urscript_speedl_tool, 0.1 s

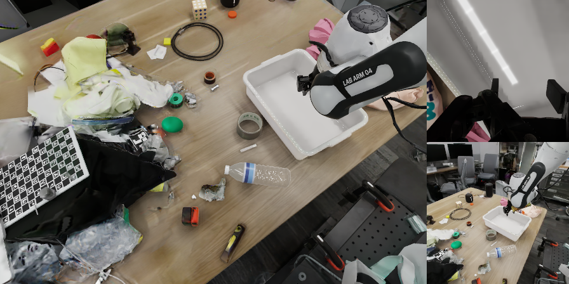R 308 676 512, 6 97 25, -100 8 -5, 55. Camera 826, 0 89 45, 100 0 0

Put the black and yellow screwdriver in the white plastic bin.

speedl(in_tool([0.110, 0.075, -0.032, 0.05, 0.06, 0.16]), a=5)
rq_move(88)
